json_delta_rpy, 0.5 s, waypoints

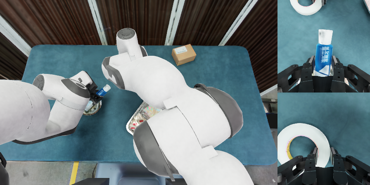R 636 33 24, 0 0 -100, -94 -35 0, 26. L 492 194 79, 25 -33 -91, -79 -61 0, 35. Camera 199 -19 834, 37 1 -93, 0 -100 -1

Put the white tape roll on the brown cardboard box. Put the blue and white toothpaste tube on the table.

{"right": {"position": {"x": -3.1, "y": -12.1, "z": 47.6}, "rotation": {"roll": 0.2, "pitch": 0.1, "yaw": 0.6}, "grip": 0.00}, "left": {"position": {"x": -3.8, "y": 5.6, "z": 53.9}, "rotation": {"roll": 0.3, "pitch": 0.5, "yaw": 0.3}, "grip": 0.00}}
